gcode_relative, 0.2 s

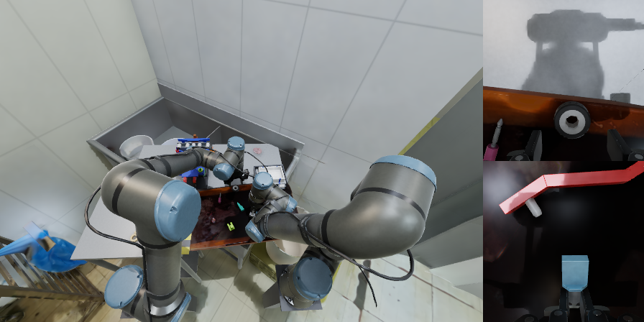R 329 -146 18, 1 4 -100, -94 34 1, 13. L 478 -57 58, -1 1 -100, 26 -97 -1, 63. Camera -92 -51 951, 63 -4 -77, -4 -100 2

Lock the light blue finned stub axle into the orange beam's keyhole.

T1 G91 G1 X0.0 Y0.0 Z11.1 A0.0 B0.0 C0.0 S0.0
T2 G91 G1 X0.0 Y0.0 Z0.0 A0.0 B0.0 C0.0 S63.2
